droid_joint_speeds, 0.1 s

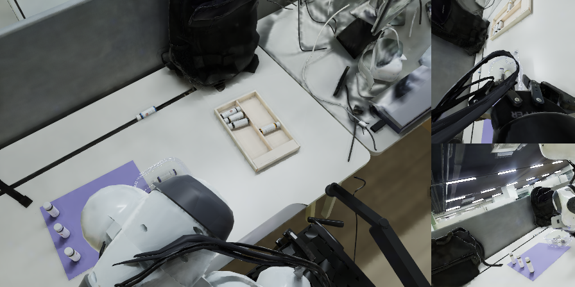R joints 41 21 -28 -151 -117 139 55, 445 -47 77, 58 -58 -57, -71 -1 -71, 48. Camera 37 102 1117, 41 -30 -86, -59 -81 0

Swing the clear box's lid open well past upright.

[0.00, 0.00, 0.01, -0.01, 0.00, -0.01, 0.01, 0.41]
